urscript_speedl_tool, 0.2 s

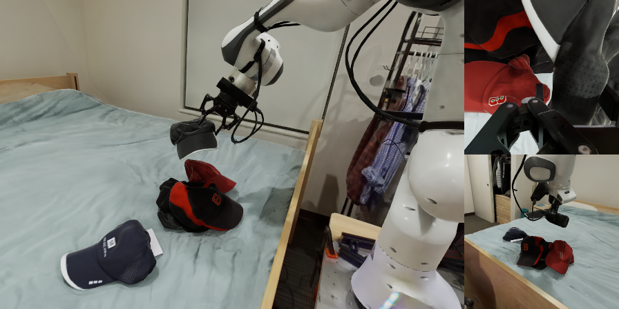R -57 275 824, -50 86 -3, -86 -50 4, 60. Camera 565, 4 41 91, 100 -9 0

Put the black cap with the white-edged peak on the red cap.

speedl(in_tool([-0.053, -0.004, 0.001, -0.10, -0.34, 0.61]), a=5)
rq_move(197)
